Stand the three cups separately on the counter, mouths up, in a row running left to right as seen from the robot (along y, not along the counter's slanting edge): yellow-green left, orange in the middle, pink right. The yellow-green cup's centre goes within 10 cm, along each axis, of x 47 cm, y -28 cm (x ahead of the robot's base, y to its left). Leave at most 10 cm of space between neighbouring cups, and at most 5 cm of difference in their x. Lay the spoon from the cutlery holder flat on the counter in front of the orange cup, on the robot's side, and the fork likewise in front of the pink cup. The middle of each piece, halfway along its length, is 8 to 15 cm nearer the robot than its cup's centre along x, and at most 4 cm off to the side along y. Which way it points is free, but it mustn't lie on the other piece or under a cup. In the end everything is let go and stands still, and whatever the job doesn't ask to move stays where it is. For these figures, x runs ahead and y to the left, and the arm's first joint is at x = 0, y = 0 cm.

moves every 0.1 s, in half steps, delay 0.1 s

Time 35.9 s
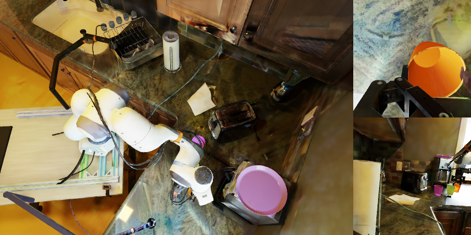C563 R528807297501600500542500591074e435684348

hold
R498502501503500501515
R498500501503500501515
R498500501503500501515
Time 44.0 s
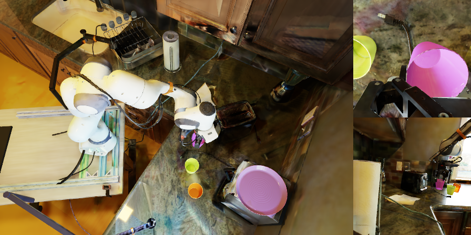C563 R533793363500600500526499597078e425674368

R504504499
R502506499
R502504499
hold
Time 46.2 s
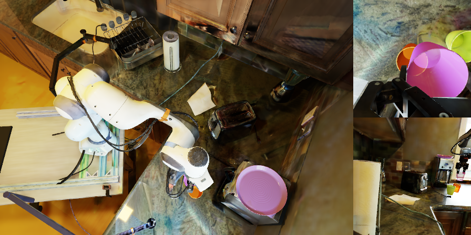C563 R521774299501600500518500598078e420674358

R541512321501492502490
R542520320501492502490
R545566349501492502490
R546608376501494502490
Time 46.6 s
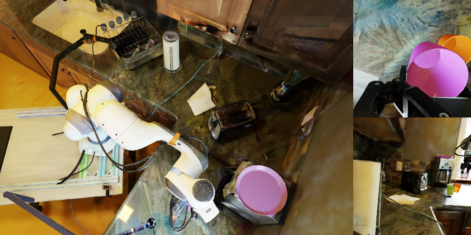C563 R524777273501600500514500599078e431682346

R541642427
R540654459
R537632480
R530602489
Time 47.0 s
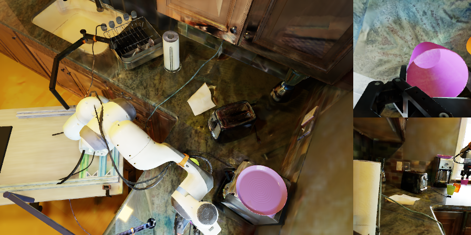C563 R527799265499600502513498599078e440693337

R527564492
R523540494
R519518493
R517506494
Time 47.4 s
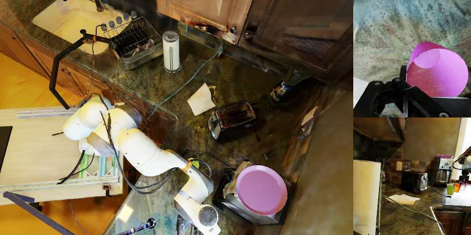C563 R529808264499600502512498599078e444697335

R513506495
R513506495
R513504495
R511504496
R509504497
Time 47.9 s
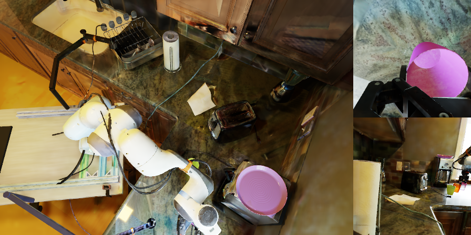C563 R530808264500600502512498599078e444698335

R506504498
R501504497
R497504499
R497504499
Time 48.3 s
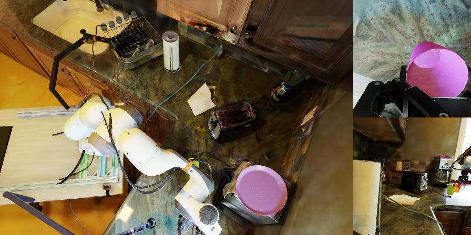C563 R531808264500600501512499599078e445698335

R497504499
R497504499
R497504499
R496504500
R496504500
R496504500
R496504500501500502514
R496502501501500502510
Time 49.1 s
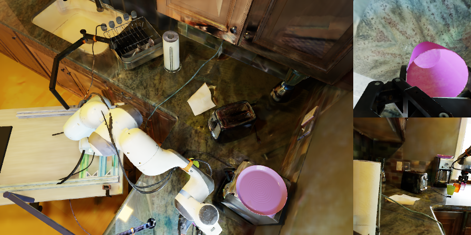C563 R531809264501600500512500599078e445698335

R496502501501500502510
R498500501500500500505
R503470501
R503442503
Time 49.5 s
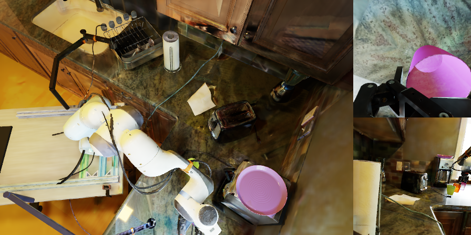C563 R530811263500600501512499599088e445698335

R503406503
R500378504
R495396508
R491426510
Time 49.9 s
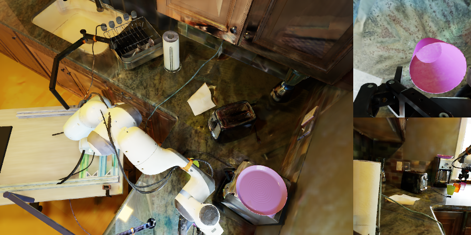C563 R532800262502600499512500599088e443696336

R490458512
R489480510
R492488507
R495488504
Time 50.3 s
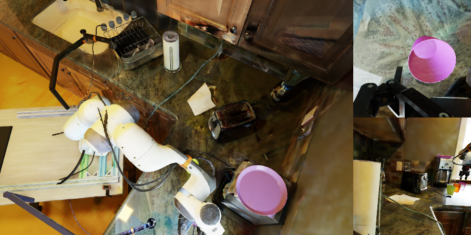C563 R531796264501600500512499599088e442694337

R499490503
R500492500
R500494500
hold
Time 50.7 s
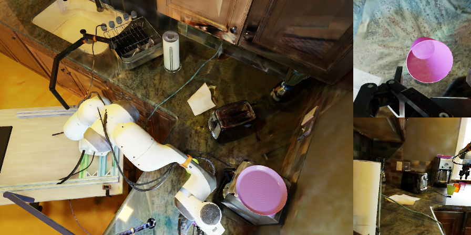C563 R531795264501600501512499599088e442694338

hold
hold
hold
R493480522502494499460
R489458547503490497460
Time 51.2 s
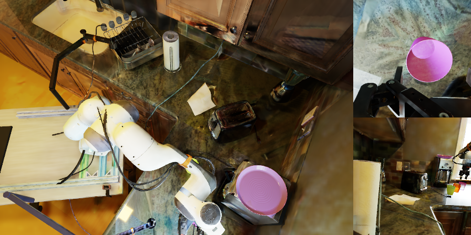C563 R531794264501600501512499599085e441692339

R477454600506478493463
R465458647510470488472
R453468684514464486481
R447476698515462482490
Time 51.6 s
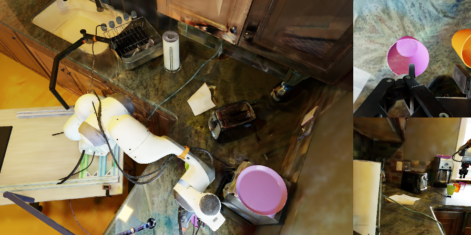C563 R529788279502600505499495600049e435686344

R444480700514462480500
R442484696513464478500
R441484692513464476500
R441484688513464476500
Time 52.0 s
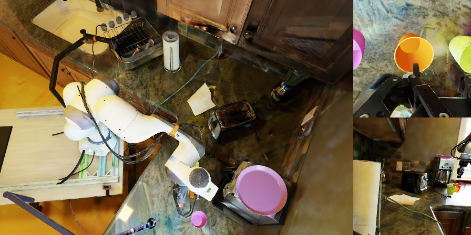C563 R523785309506599514479487597047e423675356

R443482685513464476500
R446480682513464476500
R446480678512466474500
R447480675510466475500
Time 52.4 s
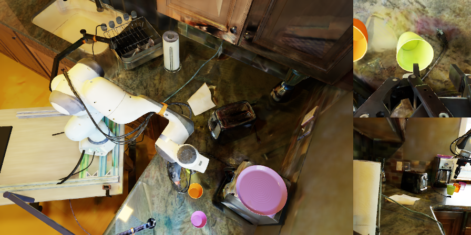C563 R516782338510597524459482589047e410670367

R444478672510466475500
R443476670510466475500
R441474669510468475500
R439474665513468476500
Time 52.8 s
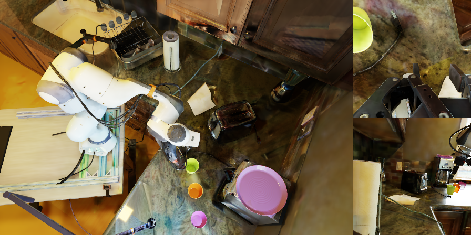C563 R509779366511594533441480578047e396668375

R437474664513468476500
R436472662513468476500
R434470661513468476500
R432470662513468476500
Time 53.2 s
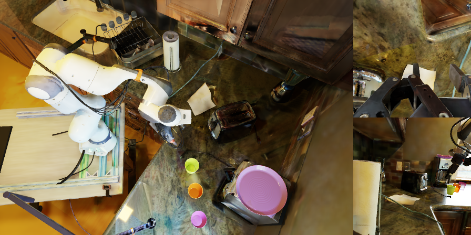C563 R500775392512590541426480564047e382669379

R428468659513468478500
R426468657513468478500
R425466655513470478500
R424466654514470480500
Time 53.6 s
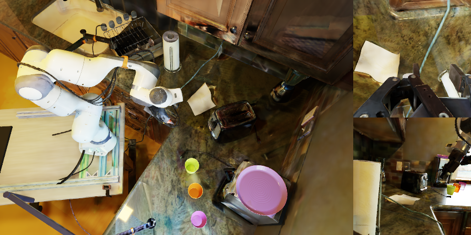C563 R488770419510587549414483547047e370672378

R426466651514470480500
R427466648515470477500
R429466648515472477500
R428466646515472477500
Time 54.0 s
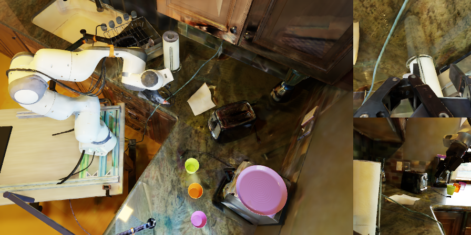C563 R475765444505582556405486529047e362674374

R427466644516472479500
R427464644514472480500
R429464648515474482500
R431466653515476482500
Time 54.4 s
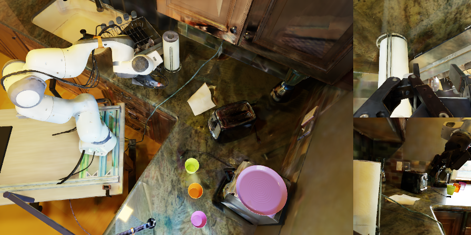C563 R460760466501579562401492511047e360675370

R435480660513480484500
R439498665513484489500
R445522669511490494500
R450540672508496497500
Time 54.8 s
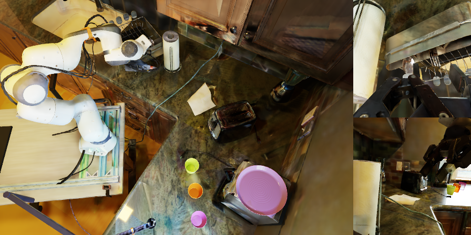C563 R445757489499576565400499500047e364674371

R464548656506500500500
R471548641505502502500
R492532599506506504500
R510518562507508506500
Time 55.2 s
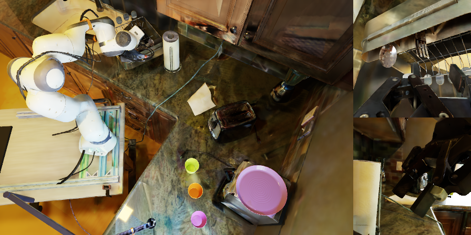C563 R436764508498576565400502496047e374670378

R521506535506508504500
R522500520505508502500
R522496513504508500500
R521496509504508500500
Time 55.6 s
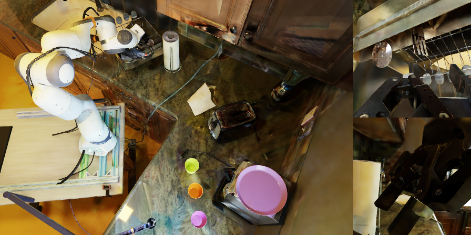C563 R437765511498575566400500497047e380669382

R515498507504506500500
R510500505
R507502502
R504502500
